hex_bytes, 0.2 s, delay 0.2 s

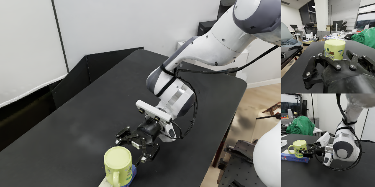R -54 647 473, -61 9 -79, -79 1 61, 88. Camera 751, 0 63 78, 100 0 0

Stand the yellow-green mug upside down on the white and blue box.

82B7FF7C3800800800000
